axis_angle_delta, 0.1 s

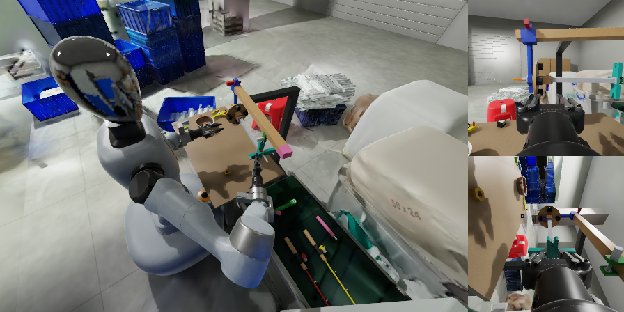R 461 -121 606, 53 85 3, -1 -3 100, 28. L 420 190 585, 99 -14 2, -14 -99 -1, 40. Camera 75 -585 1304, 32 57 -76, 87 -49 0

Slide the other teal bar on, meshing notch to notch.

right position: -0.1 0.3 0.0; rotation: -0.21 0.65 0.73 0.2; gripper: 0.0
left position: 0.0 0.0 0.0; rotation: -0.24 0.47 -0.85 0.1; gripper: 4.0
